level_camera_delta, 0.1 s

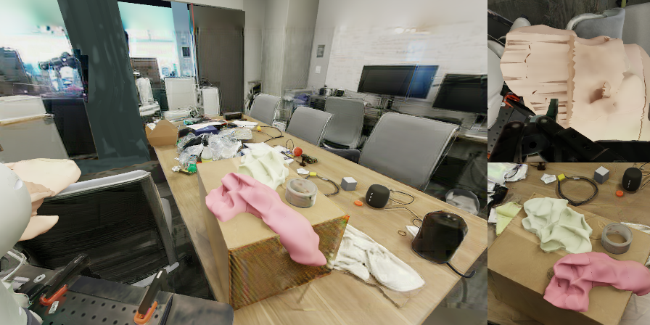R -600 209 412, 0 100 1, -31 -1 95, 89. Camera 643, 0 45 89, 100 -1 0

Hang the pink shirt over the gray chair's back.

R559450503498492500501
